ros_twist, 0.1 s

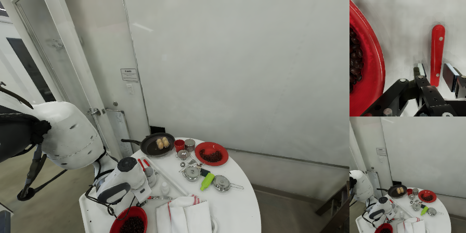R 568 -9 21, 13 9 -99, 85 51 15, 32. Camera 392 -394 707, 71 55 -45, 58 -81 -7

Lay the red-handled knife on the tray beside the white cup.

twist: {linear: {x: 0.004, y: -0.001, z: -0.003}, angular: {x: -0.01, y: -0.02, z: -0.05}}
gripper: {position: 0.000}
